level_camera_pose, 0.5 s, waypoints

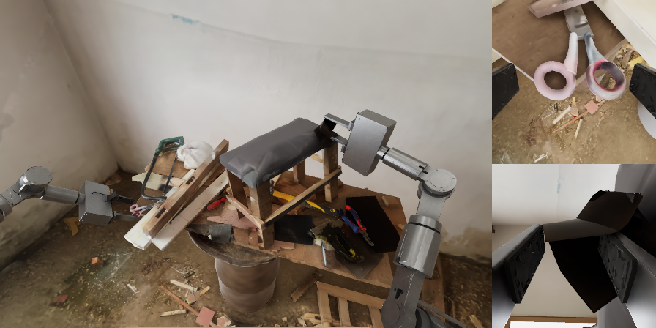R 254 369 637, -60 -1 80, 2 100 2, 42. L -442 720 586, 62 71 33, 48 0 -88, 89. Base. Head 0 40. Camera 732, 0 64 77, 100 0 0
R564592409440499580502600502042 L389680397562571533548500412089 B500500500 E500500

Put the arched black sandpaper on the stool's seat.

R564592409440499580502600503042 L390682397562571533548500412088 E500499
